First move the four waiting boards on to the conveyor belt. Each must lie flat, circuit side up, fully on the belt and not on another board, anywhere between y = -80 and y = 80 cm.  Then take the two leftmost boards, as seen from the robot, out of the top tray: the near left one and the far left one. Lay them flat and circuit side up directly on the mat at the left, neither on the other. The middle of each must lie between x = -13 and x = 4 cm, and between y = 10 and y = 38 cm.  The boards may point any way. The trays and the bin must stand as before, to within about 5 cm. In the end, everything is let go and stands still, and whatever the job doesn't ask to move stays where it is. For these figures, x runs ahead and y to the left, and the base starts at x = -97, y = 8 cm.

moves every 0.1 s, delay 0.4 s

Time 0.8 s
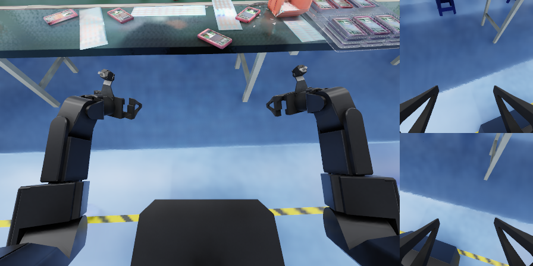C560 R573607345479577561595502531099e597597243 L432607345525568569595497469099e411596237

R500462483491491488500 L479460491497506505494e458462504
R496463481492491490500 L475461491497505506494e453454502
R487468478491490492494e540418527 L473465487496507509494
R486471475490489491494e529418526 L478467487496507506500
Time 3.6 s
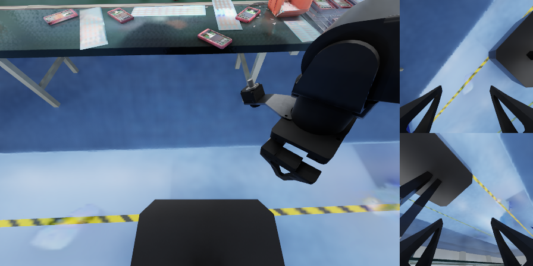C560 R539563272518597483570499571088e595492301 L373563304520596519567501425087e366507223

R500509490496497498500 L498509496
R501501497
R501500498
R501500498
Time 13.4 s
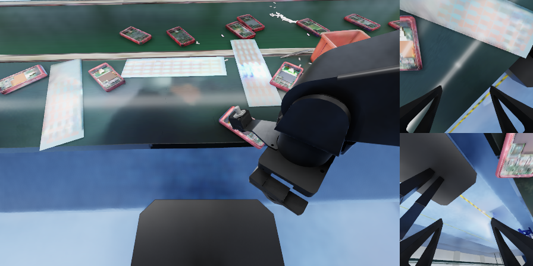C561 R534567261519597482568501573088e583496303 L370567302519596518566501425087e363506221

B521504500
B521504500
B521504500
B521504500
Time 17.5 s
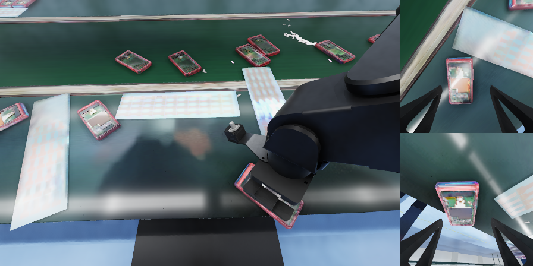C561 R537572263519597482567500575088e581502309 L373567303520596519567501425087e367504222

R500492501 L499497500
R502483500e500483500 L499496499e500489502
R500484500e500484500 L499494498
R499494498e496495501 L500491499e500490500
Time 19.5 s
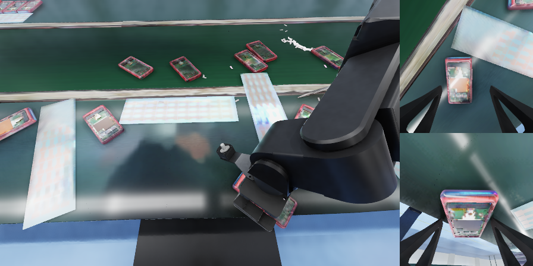C561 R534587260519597484564500577088e573519312 L372574304520596518566500425087e365508224

R502500501
R502499501
R502498501
R502498501500501500460
R501498501500501500460
R502498501500501500460
R502499501500501500460
R502499501500501499460
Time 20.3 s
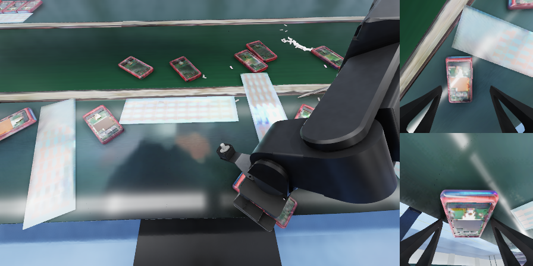C561 R534587260519597484564500577081e573519312 L372574304519596518567500425087e365508224

R502499501501500499460
R501491501
R500484501
R496476511503499502490
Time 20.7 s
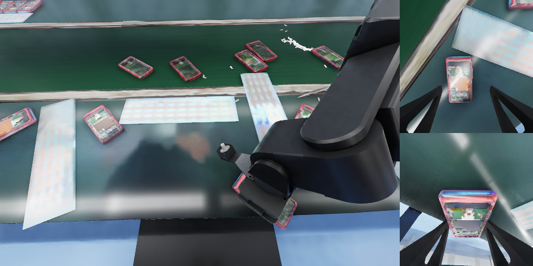C561 R534587260519597483564501577062e573518312 L372574304519596518567500425087e365508224

R496472515502498502490
R503478526502497501490
R508485537503497500490e536449481
R513492546505500498490e538463479
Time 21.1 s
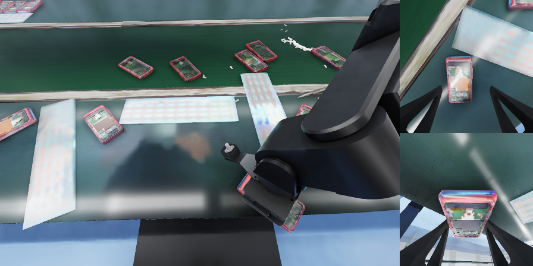C561 R536585259521596481565500576062e574515312 L372574304519596518567500425087e365508224

R511496539501499499490
R512497542503498499490
R510496547504499499490
R511498544503498499490
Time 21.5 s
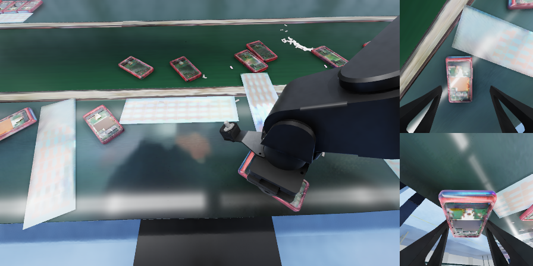C561 R536575267520597484558501581062e581495307 L372574304519596518567500425087e365508224

R510498546503498499490
R511497545503498499490e518498490
R511498547503498500490e517501491
R512499543502498501490
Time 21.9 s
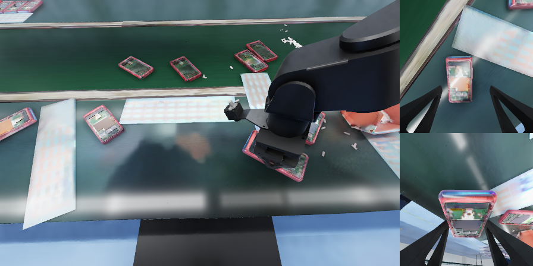C561 R540575279520597484552503585062e592487300 L372574304520596518567500425087e365508224

R513499544503498500490
R516500542502498499490
R517498544503497499490
R518498543503497499490
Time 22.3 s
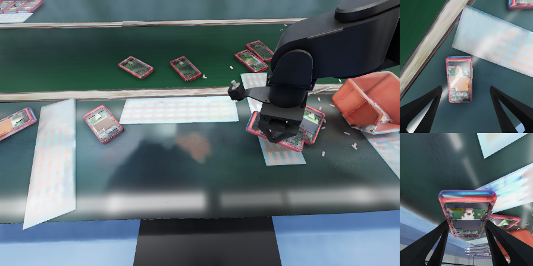C561 R543574294522597486545503589062e599486296 L372574304520596518567500425087e365508224

R519497543503497499490e509506497
R521498541502497499490e509507497
R520499540502498501490
R522501538502497500490
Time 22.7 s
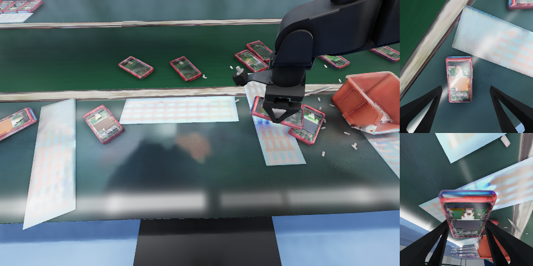C561 R549575309522597488536503593062e602486294 L372574304520596518567500425087e365508224

R523501538502497500490
R525501537501497500490
R526502536501497499490
R527502536502498499490
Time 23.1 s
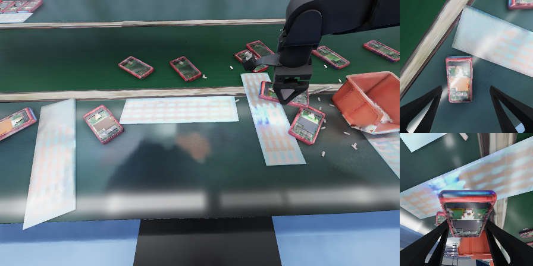C561 R556574323524597492528501596062e605488293 L372574304520596518567500425087e365508224

R527502534501498499490
R527502533501497499490
R527502534502497499490e498512506
R526503533501497499490e496514508
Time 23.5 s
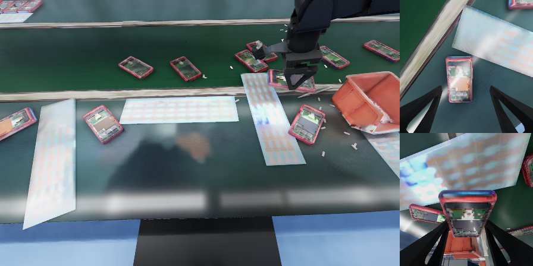C561 R565573335524597494519501598062e605489294 L372574304520596518567500425087e365508224

R523504533501497500490
R523505535502497499490
R520505534501496500490
R510504522
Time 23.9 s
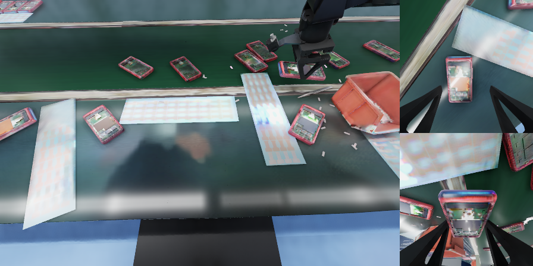C561 R576574346525597496512501599062e605492295 L372574304520596518567500425087e365508224

R509507520502500499490
R508510518501497500490
R507513517500498500490
R503508512
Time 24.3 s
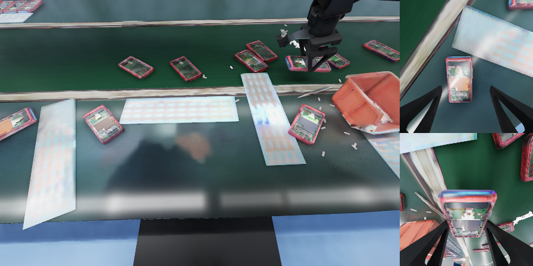C561 R586576356525597498506501600062e602497298 L372574304520596518567500425087e365508224

R498507508
R497509506
R496513504500498500490
R495512502
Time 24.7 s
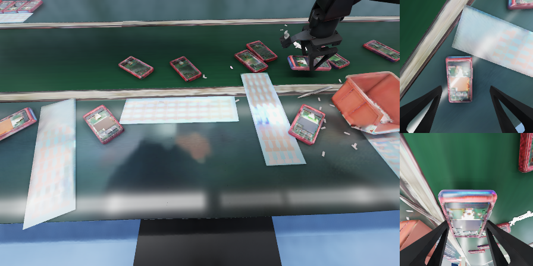C561 R590580361525597499503500600062e599502301 L372574304520596518567500425087e365508224

R494509503
R495508504
R495509504
R495509503500498500490
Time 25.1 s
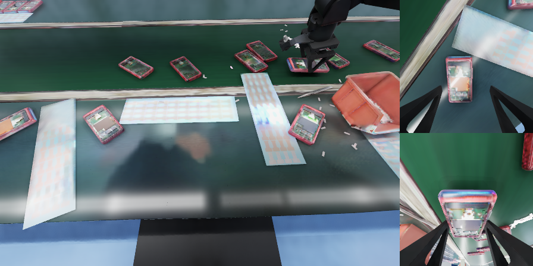C561 R592583363525597500503500600062e598504302 L372574304520596518567500425087e365508224

R495505502
R494502502
R494501502
R495501502
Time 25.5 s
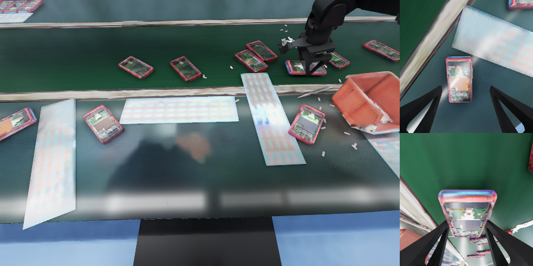C561 R592586363525597500503499600062e598506302 L372574304520596518567500425087e365508224

R495501502
R495501502
R495501501
R497501500
hold
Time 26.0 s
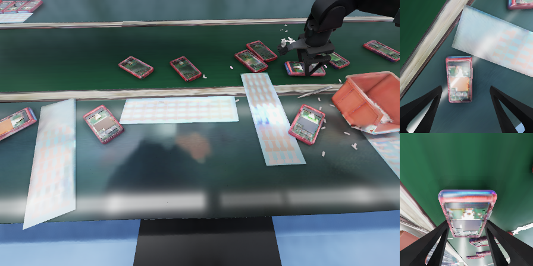C561 R592587363525597500502499600062e598507303 L372574304520596518567500425087e365508224

hold
hold
R500499500500500500526
R500500500500500500526
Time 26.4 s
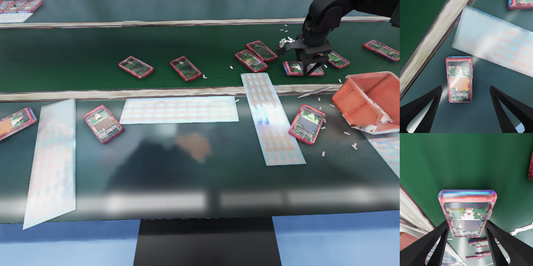C561 R590587364525597500501499600062e597507303 L372574304520596518567500425087e365508224

R500492500500500500523 L495507502
R500485500500500499505 L489515505
R499479501 L488521507500498500500
R501476502 L495523507501497498500
R501475503 L496517503
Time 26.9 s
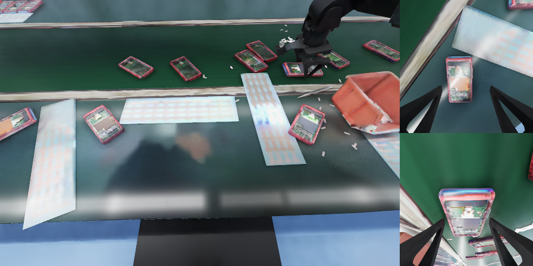C561 R591587364525597500501500600083e597507303 L372574303519596518566500425087e365508225

R502480501 L495514500
R502484500 L497513500
R502485500 L499513499
R502484501 L499511498
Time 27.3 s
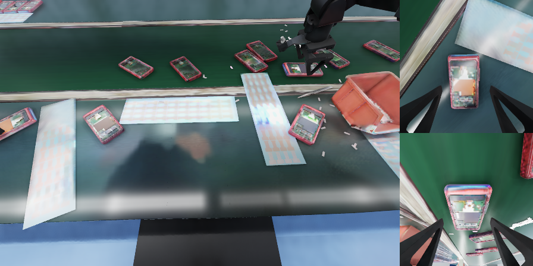C561 R590583363525597499501500600085e597505303 L369580305519596518567501426087e365514226

R502484501 L499512497
R502485501 L499513497
R503486500 L500514497
R503488500 L500511498
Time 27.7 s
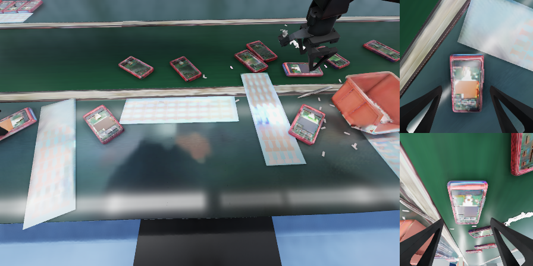C561 R589579363526597499501500600085e597503302 L368582306519596519567502426087e365516227

R502491501 L499509497
R502492501 L499507497
R503493500 L498507497
R504493500 L499507497
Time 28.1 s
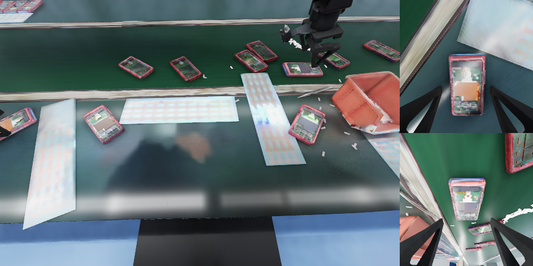C561 R589576364526597500501500600085e597501302 L368584306519596520567502426087e365517227

R503493500 L499507497
R502494501 L500506498
R502496500 L500503499
R502499499
R502499499
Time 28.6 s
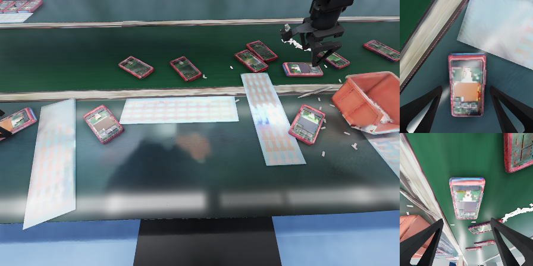C561 R589575364526597500501500600085e597500302 L368585306519596519567501426087e365517227

R502499500
hold
hold
hold
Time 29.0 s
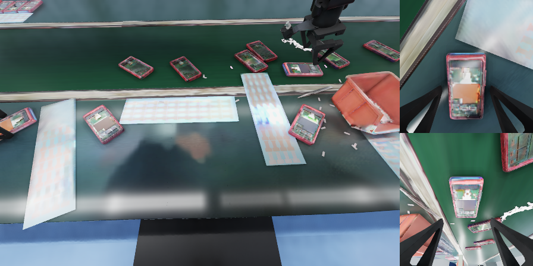C561 R589574364525597500501500600085e597499302 L368586306519596519567501426087e365518227

L500500500499499500460
L500500500499499500460
L502499501501500499460
L502499501501500499460
L500500499499500500460
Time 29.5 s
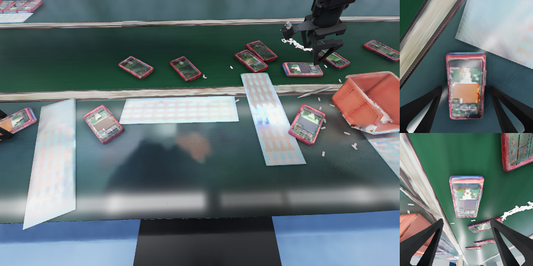C561 R590574364525597500501500600085e597499302 L368586306519596518567501426087e365518227

L500500499499500500460
R494499492500498500500 L501491501
R486499483500496500500 L500484501
R479500473499490501500 L499476503501499501490
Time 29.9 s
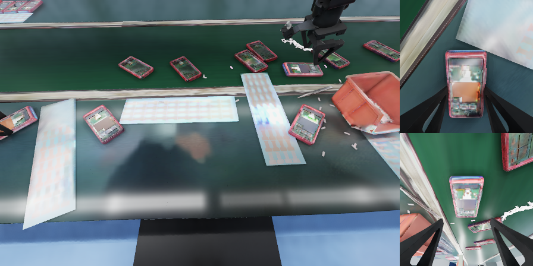C561 R590574364525597500501500600085e597499302 L368586306519596518568501426062e365518227

R476501470498485501500 L500468507501498501490
R475502469499483500500 L501468517501494503490
R476500470500483500500 L504473527503492503490
R476498468500482501500 L513483534503492500490
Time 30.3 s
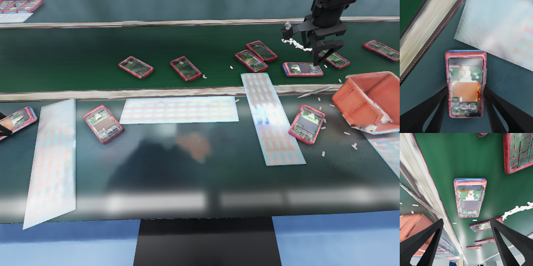C561 R587573361525597501499499600085e600497300 L369585305521596517569498427062e365518227

R478498469500482500500 L520494537502492498490
R480498467500481500500 L520496538503492497490
R482498467500481500500 L514495535502491499490e504508524
R485497465500481501500 L510494535502489501490e504502525
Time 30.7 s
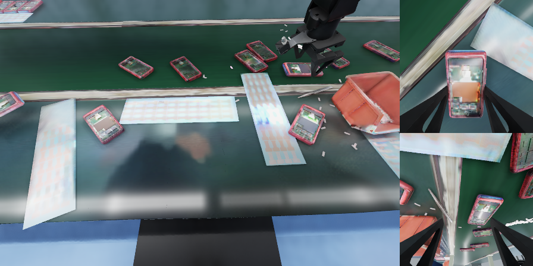C561 R581574351525597504482501598085e606496296 L366575310515597518576501435062e365518228

R488497465501482501500 L507494534500489502490
R492497463501482502500 L510497535501489500490
R495498463500481501500 L512499537501489500490e508505530
R498500462500483501500 L511497534501488500490e508498529
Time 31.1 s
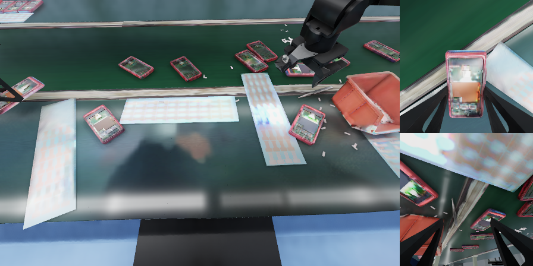C561 R574574339524597509460501592085e611495292 L374575324516596522584499446062e367528237

R500502463500483501500 L506493534501488501490
R502504461499483501500 L508495534501489500490
R502507461499485501500 L511498536500489500490
R501515465499487501500 L511501535500489500490e514495533
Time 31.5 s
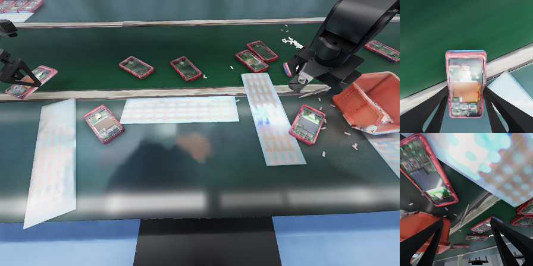C561 R573572325521596516438500579085e619496284 L378575338510597524593499464062e370532249

R500521470499490501500 L509501535501489500490e514490531
R499517480498494501500e504506496 L502499519500494501490
R498508489498497500500e499495500 L501505514500495501490
R499500497 L499511513500493501490
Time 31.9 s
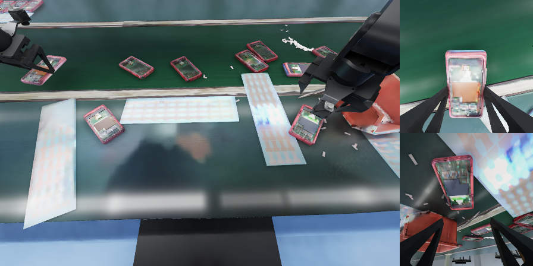C561 R575572313517596521424499565085e626499277 L381576351505596526598500481062e375534259

R496499498 L503513514500493500490
R497500498 L503506509500497501490e505492510
R497500499 L500506504500499501490e501489505
R497500499e497490501 L494503501500498502490
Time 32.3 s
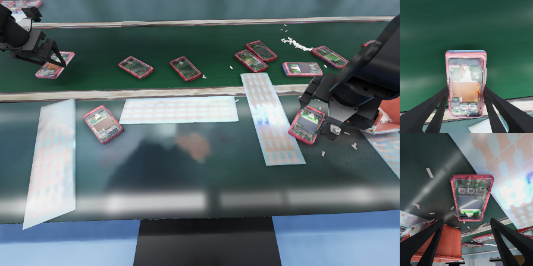C561 R576577307516597520420501560085e629502275 L383578359503596526600499491062e378533267

R497499500e496488502 L493503501500497501490
R500498501 L495503500
L494505499500498501490
R499501499 L496506499500498501490
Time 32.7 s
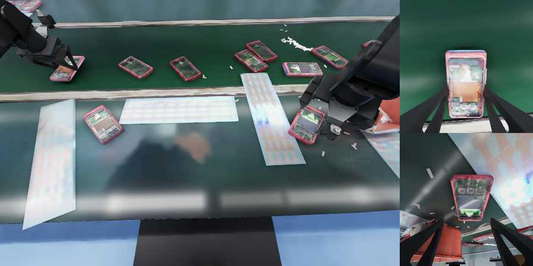C561 R576577307516597520420501560085e629502275 L386584363502597526600499494062e381533271

L497507498499498501490e500494502
Re497489501 L498509498e500494502
Re497489501 L495504497
R501498501 L494500497
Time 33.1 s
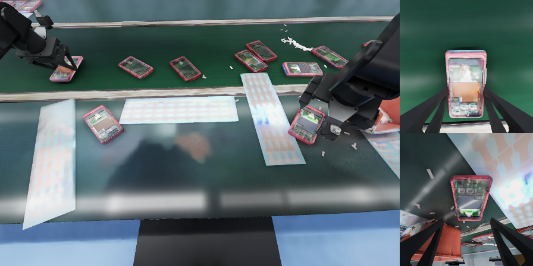C561 R575577306516597520420501560085e628499276 L384584363501596528600500498062e381533271

L494500497
L494500497
L494500497
L494500497
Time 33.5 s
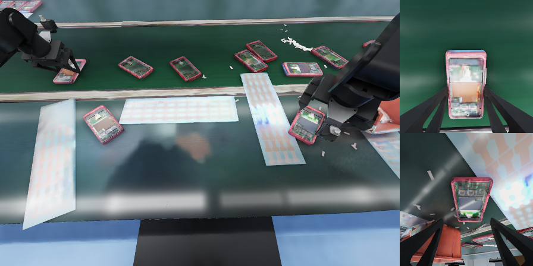C561 R575578306516597520420501560085e627497276 L385587363501596527600500498062e381532272

L496501498
L497501499
L497500499
L498500499
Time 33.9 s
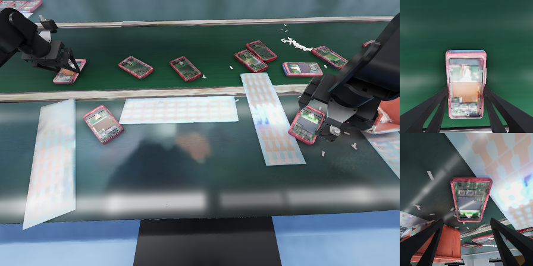C561 R575578306515597520420501559085e627497276 L385587363501596527600500498062e381532272

hold
hold
L499499500500500500525
L499499500500500500525
